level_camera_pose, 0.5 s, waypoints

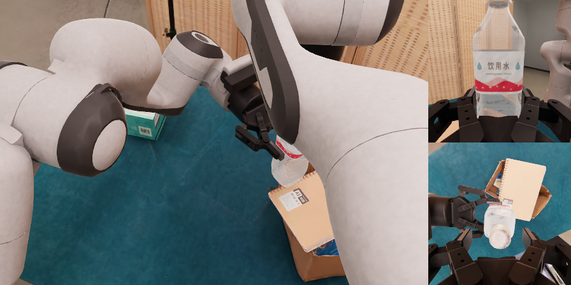R 152 562 514, -1 100 0, 64 0 -77, 70. L 145 693 516, 58 0 -82, -82 -1 -58, 53. Camera 1001, 0 80 60, 100 0 0
R538641378499600500564500423070 L536673379558500418418499442053

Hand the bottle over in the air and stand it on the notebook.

R538641377499600500564500423070 L536674379558500418418499442014
